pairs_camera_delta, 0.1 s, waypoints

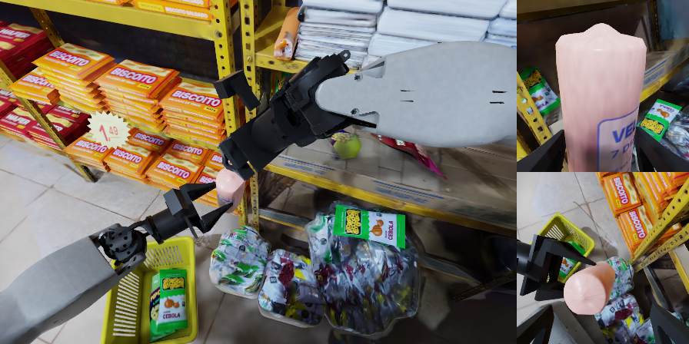R -27 -37 452, -48 21 85, 65 -57 50, 75. L -80 51 559, 85 -44 28, 51 80 -30, 54. Base. Camera 1182, 0 -60 -80

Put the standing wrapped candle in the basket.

R: position x=+35 y=-10 z=-5 rotation rx=+5.4 ry=-2.5 rz=+4.0 grip=+2 | L: position x=-30 y=+29 z=+22 rotation rx=-3.9 ry=-1.9 rz=-1.5 grip=-11 | base forward=+0 left=+0 turn_left=+0.1
